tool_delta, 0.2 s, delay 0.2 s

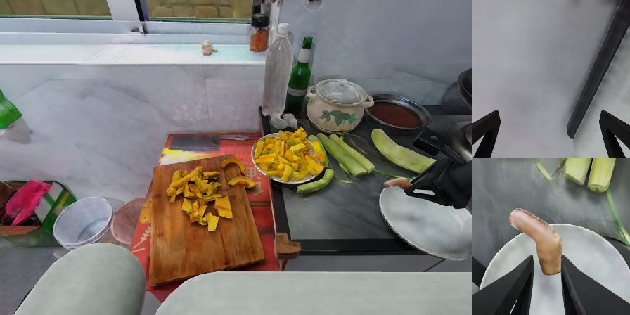R 391 415 311, -31 86 39, 73 -5 68, 23. L -319 893 -2, 0 100 0, 97 0 25, 89. Base. Camera 508, 0 71 70, 100 0 0

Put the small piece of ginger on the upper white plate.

R466490492504500495494 L500500500 B500500500
